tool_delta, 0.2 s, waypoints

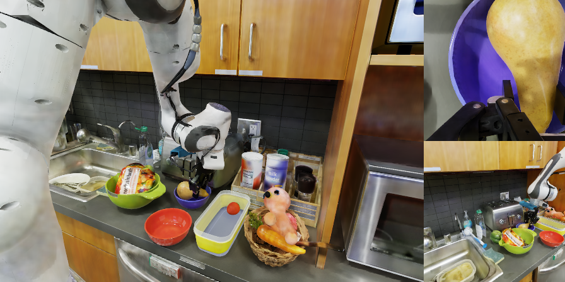R -39 449 740, -19 96 19, 55 -5 83, 38. Camera 502, 1 32 95, 100 -2 0

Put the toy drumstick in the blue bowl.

R501503493498501500511
